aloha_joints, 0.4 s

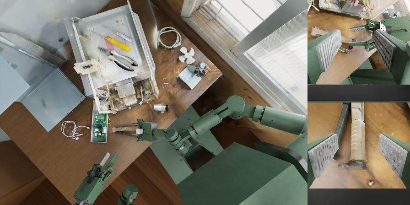R joints 144 -119 -12 54 36 -49 -135, 365 211 74, 32 48 -82, 83 -56 0, 59. L joints -99 -90 57 -141 -68 131 -5, 328 347 269, 32 -68 -66, -40 -73 56, 48. Camera 385 54 1083, 4 -3 -100, -58 -82 0
[-1.727, -1.563, 0.997, -2.456, -1.181, 2.294, -0.093, 0.57, 2.511, -2.073, -0.218, 0.936, 0.634, -0.864, -2.361, 0.69]

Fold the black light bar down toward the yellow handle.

[-1.727, -1.561, 0.996, -2.454, -1.182, 2.295, -0.093, 0.59, 2.517, -2.065, -0.219, 0.956, 0.631, -0.872, -2.353, 0.70]
